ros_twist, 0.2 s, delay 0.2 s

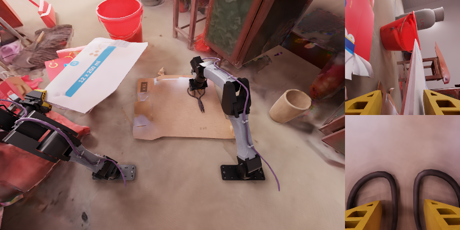R 509 -120 27, 27 5 -96, 16 -99 -1, 38. L 289 600 246, 99 -14 -8, 5 -21 98, 37. Camera -125 19 770, 51 1 -86, 1 -100 -1

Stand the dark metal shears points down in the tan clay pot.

right_twist: {linear: {x: 0.002, y: -0.001, z: 0.002}, angular: {x: 0.00, y: 0.00, z: 0.00}}
right_gripper: {position: 0.037}
left_twist: {linear: {x: 0.000, y: 0.000, z: 0.000}, angular: {x: 0.00, y: 0.00, z: 0.00}}
left_gripper: {position: 0.000}
